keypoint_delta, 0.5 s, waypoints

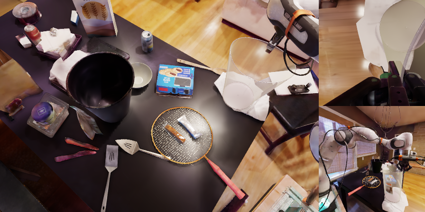R 457 645 593, 3 100 3, -66 4 -75, 4. Camera 959, 0 89 46, 100 0 0

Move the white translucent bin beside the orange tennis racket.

R501448501496500496502499503
